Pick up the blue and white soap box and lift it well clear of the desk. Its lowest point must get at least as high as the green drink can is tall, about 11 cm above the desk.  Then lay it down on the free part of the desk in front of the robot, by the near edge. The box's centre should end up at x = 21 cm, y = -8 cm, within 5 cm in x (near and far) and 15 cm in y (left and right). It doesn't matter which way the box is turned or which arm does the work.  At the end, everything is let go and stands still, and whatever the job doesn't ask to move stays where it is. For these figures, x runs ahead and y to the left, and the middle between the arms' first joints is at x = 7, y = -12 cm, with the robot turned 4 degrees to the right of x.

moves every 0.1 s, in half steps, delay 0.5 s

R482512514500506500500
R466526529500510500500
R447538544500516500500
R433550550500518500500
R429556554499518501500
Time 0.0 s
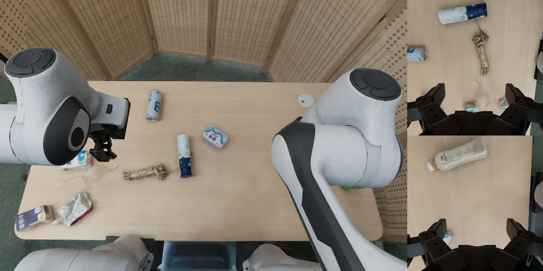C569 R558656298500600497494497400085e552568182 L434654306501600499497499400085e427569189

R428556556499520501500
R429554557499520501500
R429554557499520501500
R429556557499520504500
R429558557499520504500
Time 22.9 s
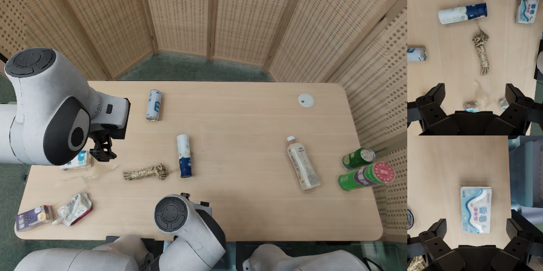C569 R480707257500600500488500401084e543562206 L434654306501600499497499400085e427569189

done
